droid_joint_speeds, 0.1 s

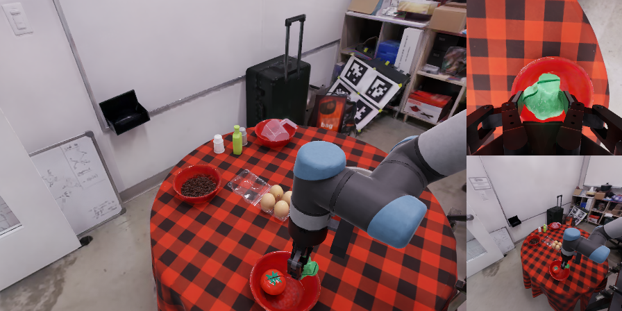R joints -176 -68 125 -147 -90 165, 462 172 125, 0 1 -100, -33 94 1, 51. Camera 266 503 712, 61 -49 -62, -65 -76 -4

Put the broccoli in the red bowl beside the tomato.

[-0.01, 0.00, -0.01, 0.01, 0.00, -0.01, 0.88]
